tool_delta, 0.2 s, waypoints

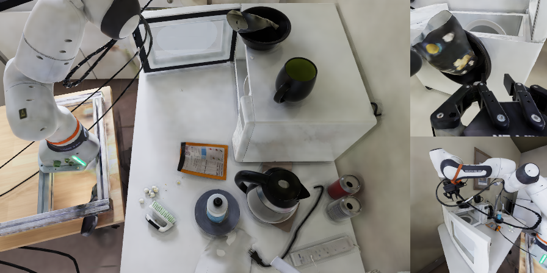R 164 543 829, 37 87 -33, 4 34 94, 37. Camera 960, 0 89 46, 100 0 0

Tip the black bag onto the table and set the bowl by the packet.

R492493511504502501501
